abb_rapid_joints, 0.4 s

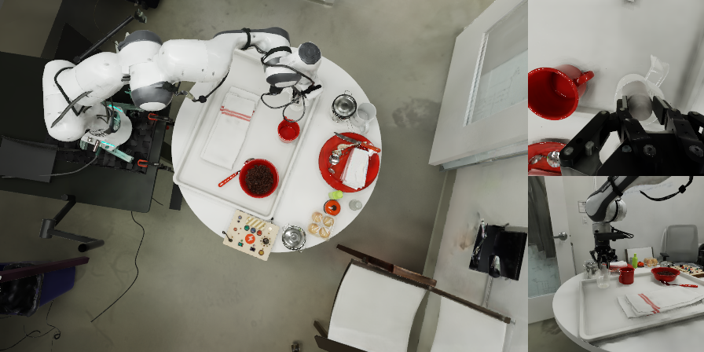R joints 16 55 2 -65 -2 118 23, 726 238 121, -2 0 -100, 7 100 0, 36. Camera 675 -247 1351, -2 11 -99, 99 15 0
MoveAbsJ [16.4,55.3,2.5,-64.6,-1.6,118.4,23.4], vmax, fine, tool0;
g_MoveTo 35.5;

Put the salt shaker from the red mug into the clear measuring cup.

MoveAbsJ [16.6,59.2,2.4,-63.0,-1.8,121.9,23.6], vmax, fine, tool0;
g_MoveTo 0.0;
